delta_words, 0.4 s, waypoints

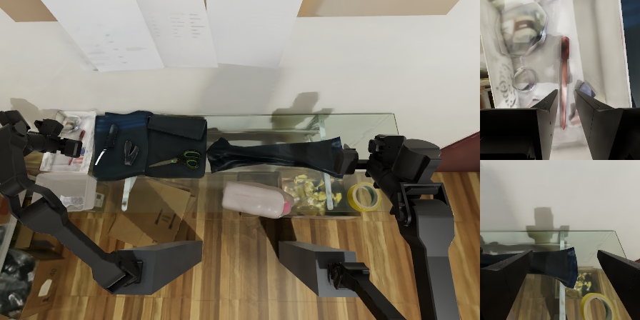R 313 576 213, 0 64 77, 100 1 0, 85. L -681 814 316, -1 96 29, 98 7 -19, 21. Camera 861, -2 95 30, 100 2 0

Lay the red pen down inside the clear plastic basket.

L left 3 down 27 away 8 cw 1 close 1
